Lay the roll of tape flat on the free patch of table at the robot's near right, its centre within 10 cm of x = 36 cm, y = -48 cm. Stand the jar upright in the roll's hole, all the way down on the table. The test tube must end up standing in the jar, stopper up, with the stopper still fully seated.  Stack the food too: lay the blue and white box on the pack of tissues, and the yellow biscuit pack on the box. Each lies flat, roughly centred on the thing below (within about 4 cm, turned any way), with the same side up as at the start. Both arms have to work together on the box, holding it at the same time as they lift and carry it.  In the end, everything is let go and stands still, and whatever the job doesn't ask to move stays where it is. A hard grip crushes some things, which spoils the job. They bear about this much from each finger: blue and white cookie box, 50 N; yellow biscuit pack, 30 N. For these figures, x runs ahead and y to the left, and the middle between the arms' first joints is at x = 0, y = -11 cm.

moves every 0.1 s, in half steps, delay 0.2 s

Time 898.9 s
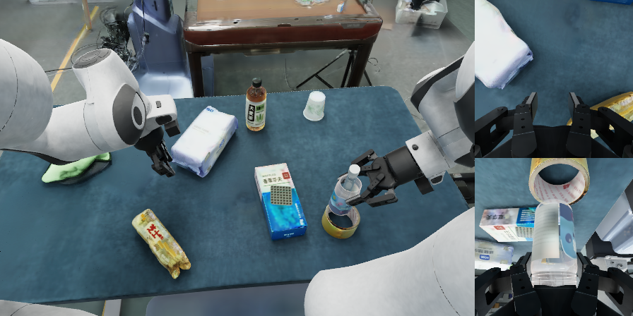C552 R565662348424564494508500400053e566534282 L457661368521598505527499404040e433533269

R514506497
R516508496
R516506496
R512504497
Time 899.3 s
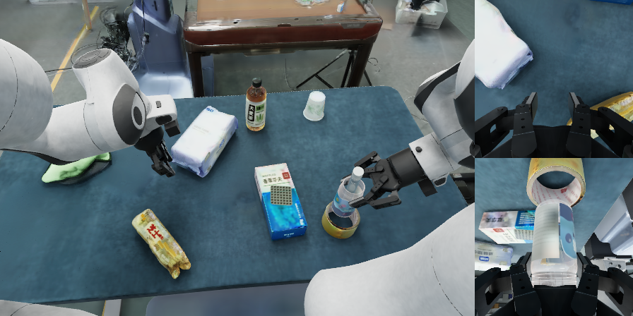C552 R567662347424564494508500400053e567534283 L457661368521598505527499404040e433533269

R506502499
hold
hold
hold
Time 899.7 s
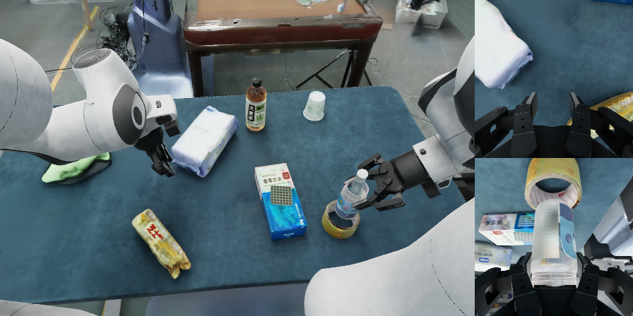C552 R568663346424564494508500400053e567535285 L457661368521598505527499404040e433533269

R502516502
R500532502
R500548504
R498550504
R499530506
R500526504
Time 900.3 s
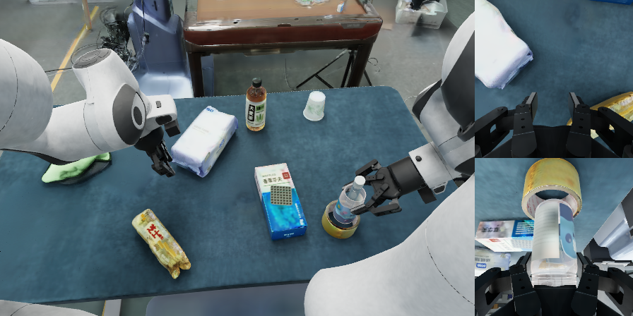C552 R568668345424564493509500400053e568536290 L457661368521598505527499404040e433533269

R502524504
R500532502
R500526504
R499516506
